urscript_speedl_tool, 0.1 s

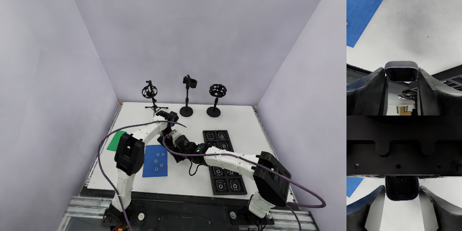R 5 738 363, -44 72 54, 77 0 64, 43. L -15 747 386, 9 99 -13, 77 1 64, 44. Camera 832, -2 75 66, 100 3 0

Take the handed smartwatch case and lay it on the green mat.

speedl(in_tool([0.000, 0.000, 0.000, 0.00, 0.00, 0.00]), a=5) # right
rq_move(246) # right
speedl(in_tool([0.000, 0.000, 0.000, 0.00, 0.00, 0.00]), a=5) # left
rq_move(255) # left
